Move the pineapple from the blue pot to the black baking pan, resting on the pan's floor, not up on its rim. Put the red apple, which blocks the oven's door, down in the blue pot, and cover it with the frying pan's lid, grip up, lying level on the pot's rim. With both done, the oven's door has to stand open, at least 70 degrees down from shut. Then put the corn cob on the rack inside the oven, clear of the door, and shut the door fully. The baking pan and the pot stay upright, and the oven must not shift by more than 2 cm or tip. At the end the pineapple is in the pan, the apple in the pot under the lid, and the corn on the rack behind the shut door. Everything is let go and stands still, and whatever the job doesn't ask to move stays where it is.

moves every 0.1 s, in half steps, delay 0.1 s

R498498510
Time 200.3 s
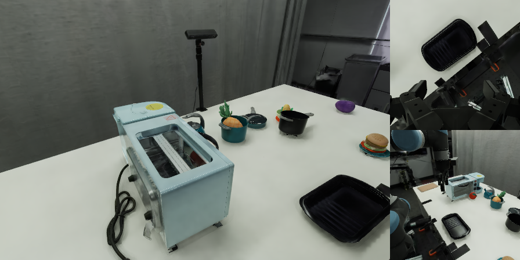C531 R608544340501600500599498489085

R486494537504496500500
R473492577508490502500
R455490620514484505500
R437494655516480505500
R420502685520478505500
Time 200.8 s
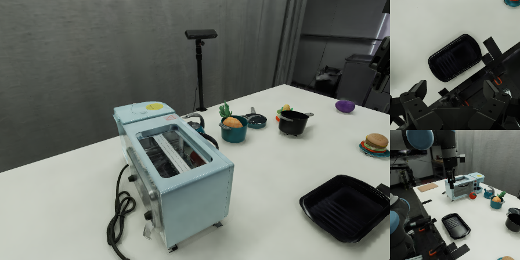C531 R603542356500600506600501495085

R403518704522474505500
R388534717524472505500
R374554721526470505500
R364574716526470505500
R361592704526470505500
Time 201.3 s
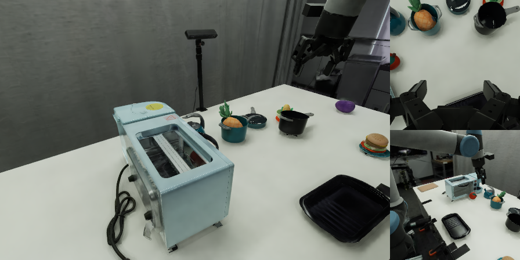C531 R579547403492597524599504516085

R360608684524472505500
R365618660524474503500
R372622633522476503500
R387618607520478503500
R408606580516482503500
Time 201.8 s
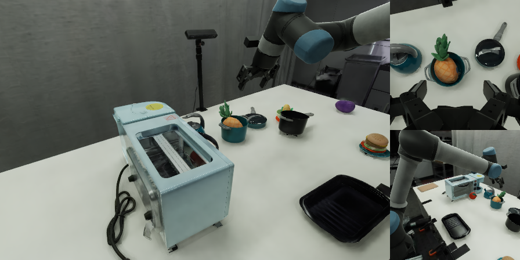C531 R549571442483590540593502537085

R432584555512486503500
R459554530506492500500
R481528511
R494512500
R498508496
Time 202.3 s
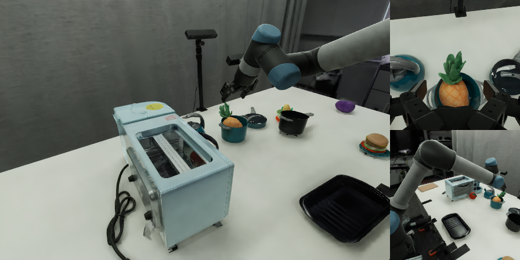C531 R537584452478587545590500544085

R498508498
R500506498
R500504498
hold
hold
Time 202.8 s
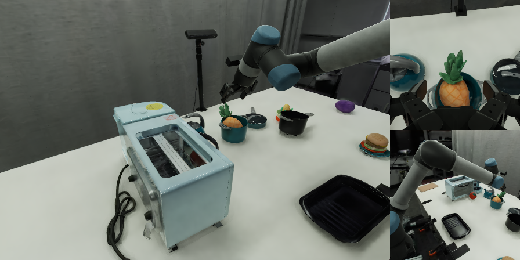C531 R537585451478587544590500544085

hold
R498510508500500500493
R493518516500500500493
R491524522500502500494
R493518520
R491518520502502500494
R491518522502500500494
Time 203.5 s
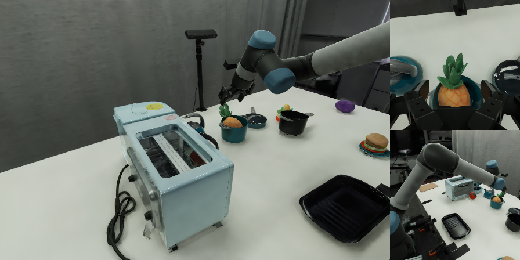C531 R535589455479587544590500544078

R489522524500500500494
R491518522
R491520522
R493522522
R493524522502502500500
